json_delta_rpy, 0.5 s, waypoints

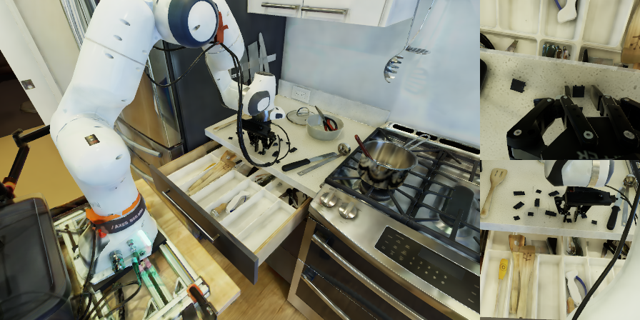R 603 7 16, 0 1 -100, -11 99 1, 36. Camera -77 -525 638, 56 55 -62, 69 -72 -1

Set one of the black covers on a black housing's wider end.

{"arm": {"position": {"x": 1.7, "y": 0.0, "z": -1.3}, "rotation": {"roll": -0.2, "pitch": -0.2, "yaw": 0.0}, "grip": 0.00}}
